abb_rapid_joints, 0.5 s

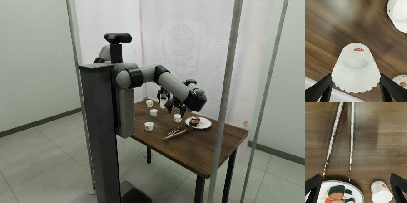R joints -3 72 -7 -141 -25 -51 -91, 306 -172 138, 0 4 -100, 0 100 4, 89. L joints -46 26 -49 -82 -47 -17 -82, 527 95 98, 9 8 -99, -58 82 1, 60. Camera -627 -767 625, 72 61 -34, 65 -76 0
T_ROB_R: MoveAbsJ [-3.3,72.1,-6.8,-141.4,-24.6,-50.6,-90.9], vmax, fine, tool0;
T_ROB_R: g_MoveTo 89.0;
T_ROB_L: MoveAbsJ [-46.3,26.0,-48.6,-81.6,-46.7,-17.4,-82.0], vmax, fine, tool0;
T_ROB_L: g_MoveTo 60.5;

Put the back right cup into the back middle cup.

T_ROB_R: g_MoveTo 88.9;
T_ROB_L: MoveAbsJ [-48.3,36.3,-40.3,-72.6,-45.3,-36.0,-75.5], vmax, fine, tool0;
T_ROB_L: g_MoveTo 57.6;
